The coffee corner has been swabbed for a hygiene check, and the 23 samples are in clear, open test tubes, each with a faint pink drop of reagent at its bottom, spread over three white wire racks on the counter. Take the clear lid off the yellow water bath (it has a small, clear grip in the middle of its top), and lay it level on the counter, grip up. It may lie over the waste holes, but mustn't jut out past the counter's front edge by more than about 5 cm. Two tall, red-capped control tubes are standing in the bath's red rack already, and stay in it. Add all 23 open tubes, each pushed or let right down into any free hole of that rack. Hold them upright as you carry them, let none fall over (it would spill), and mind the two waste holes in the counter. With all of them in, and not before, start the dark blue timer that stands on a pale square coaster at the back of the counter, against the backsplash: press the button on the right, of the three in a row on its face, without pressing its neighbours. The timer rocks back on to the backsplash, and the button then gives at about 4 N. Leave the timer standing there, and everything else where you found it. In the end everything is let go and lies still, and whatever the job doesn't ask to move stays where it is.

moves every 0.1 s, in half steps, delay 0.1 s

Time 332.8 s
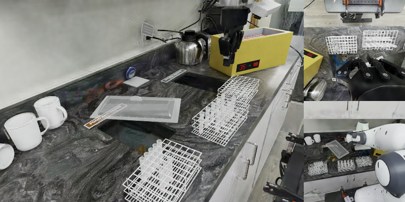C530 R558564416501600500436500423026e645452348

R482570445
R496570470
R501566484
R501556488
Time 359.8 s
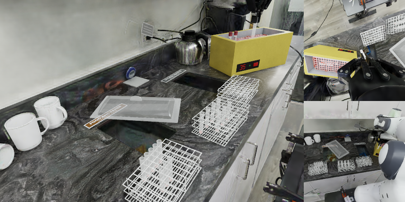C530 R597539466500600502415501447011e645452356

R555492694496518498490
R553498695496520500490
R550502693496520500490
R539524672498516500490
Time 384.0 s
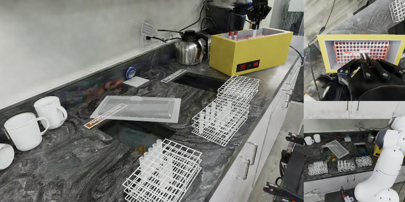C530 R619557515500600500407500462011e627468397

R498524506
R498520506
R498522506
R498526506
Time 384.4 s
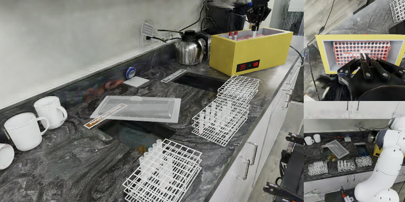C530 R619559515500600501407500463011e627468397

R498526506
R498530506
R498530506
R498530506
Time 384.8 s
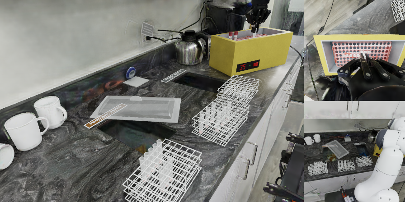C530 R619561515500600501407500463011e627468397

R498530506
R498530506
R498528506
R496530506
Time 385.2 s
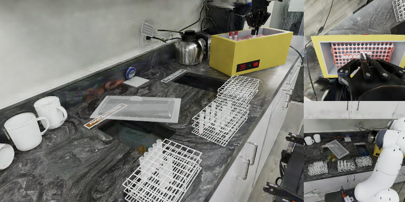C530 R619563515500600501407500463011e626468397

R496530506
R497528508
R497524508
R497518508
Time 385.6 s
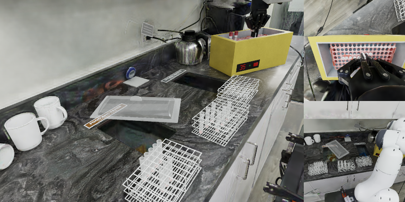C530 R619566514500600501407500463011e626469398

R497514508
R497512508
R497512508
R497510508
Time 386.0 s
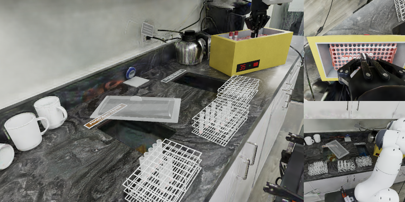C530 R619567514500600500407500463011e626469398

R497508508
R499502510
R499498510
R501496508
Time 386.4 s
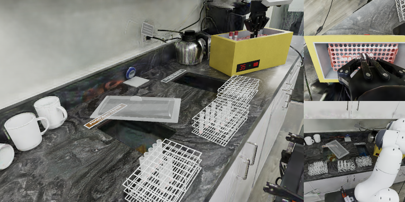C530 R619568515500600500407500462011e626470399

R500498506
R500498504
R500498502
hold
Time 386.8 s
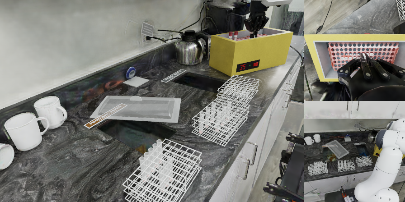C530 R619568516500600500407500463011e626470399

hold
R500498496
R500498496
R500498496498500500515
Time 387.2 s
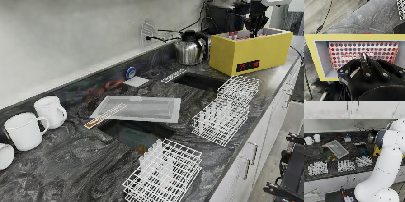C530 R619568516500600500407500463011e626470399

R500498496498500500515
R502500496498500500515
R502502498500500500507
hold
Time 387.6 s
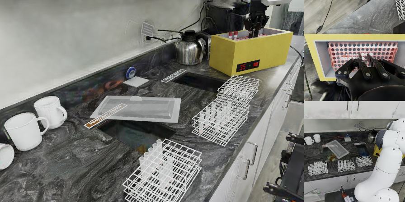C530 R619568516500600500407500462027e626470399

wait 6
R500476498
R500450498
R491406481
R483368459
R461378409500492498500
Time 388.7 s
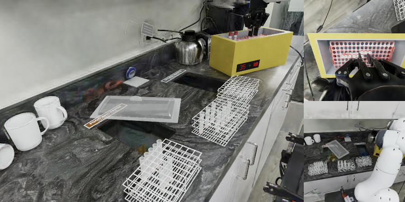C530 R618563516499600500408499462027e626469398

R442404366500488496500
R427444329498486496500
R419474305498486496500
R421492297500486498500
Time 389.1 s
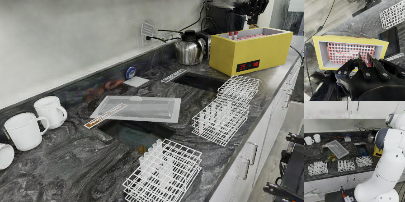C530 R608549502500600500411499455027e630461385

R425498299502484498500
R427510303504482500500
R429518307506480500500
R432528311506478500500
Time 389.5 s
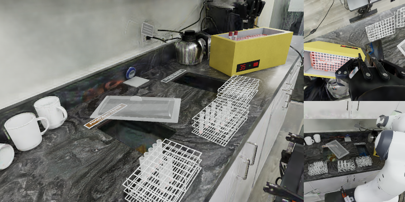C530 R594548476500600497416499445027e636454368

R432536313506478500500
R434538316508476501500
R435540320508476501500
R437540322508482501500
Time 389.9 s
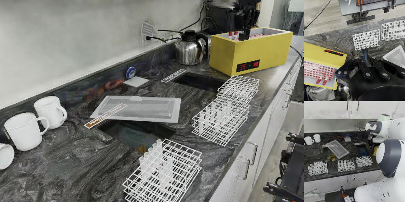C530 R581554450500600497425498434027e644452355

R437538326508486499500
R435538328508490501500
R433538328506494502500
R434536334506496504500
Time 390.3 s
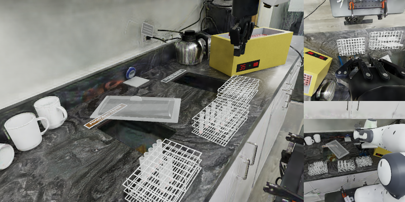C530 R569560424502600498433500426027e649452347

R436536342504498504500
R448544369504498504500
R458552393
R477562430
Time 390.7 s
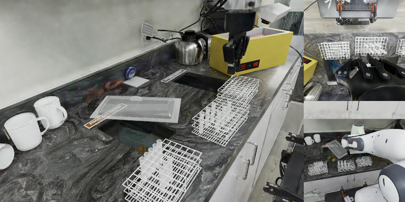C530 R558565402502600499436500423027e651452343

R487568455
R494566478
R497560488
R497548492
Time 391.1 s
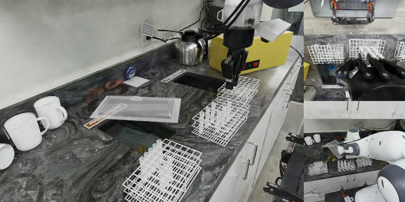C530 R556574395501600500437501423027e648452344

R497540492
R497530492
R497526492
R497520490
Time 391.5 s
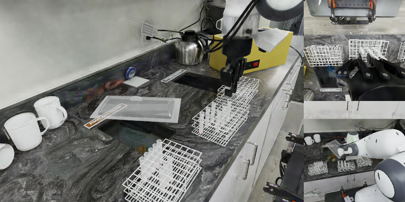C530 R556579395501600500437500423027e645452346

R497518490
R499514490
R499510490
R499508490
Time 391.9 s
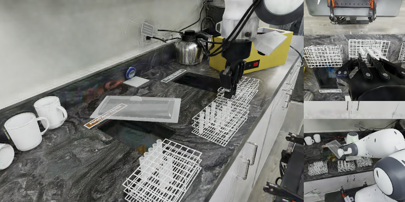C530 R556581395501600500437500423027e644452347

R499506492
R499506492
R499506492
R500504494
